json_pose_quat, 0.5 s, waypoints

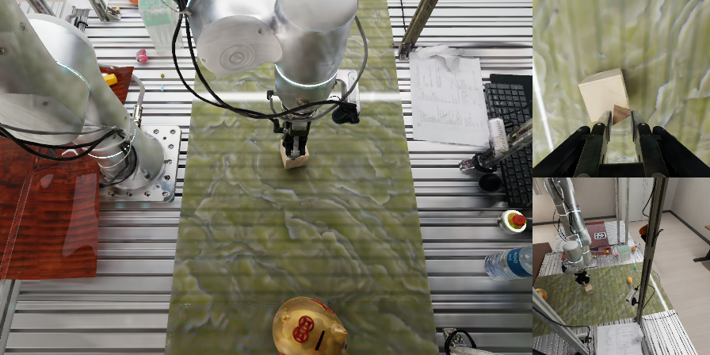R 411 0 97, -1 0 -100, -1 -100 0, 20. Camera 355 -355 830, -1 36 -93, 100 1 0
{"arm": {"position": [0.411, 0.000, 0.097], "rotation": [0.000, 1.000, -0.004, -0.003], "gripper": 0.020}}

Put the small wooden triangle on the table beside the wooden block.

{"arm": {"position": [0.432, -0.086, 0.051], "rotation": [-0.001, 0.994, 0.111, 0.002], "gripper": 0.000}}
